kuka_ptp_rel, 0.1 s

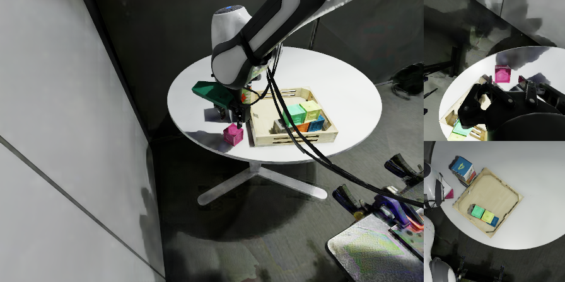R joints 29 45 -5 -93 5 138 93, 627 285 96, 0 0 -100, 94 33 0, 75. Camera 139 542 568, 66 -24 -71, -42 -90 -9

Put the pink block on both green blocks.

PTP_REL {A1 -0.09, A2 1.09, A3 0.11, A4 0.55, A5 0.04, A6 0.53, A7 -0.03}
GRIP(74.2)
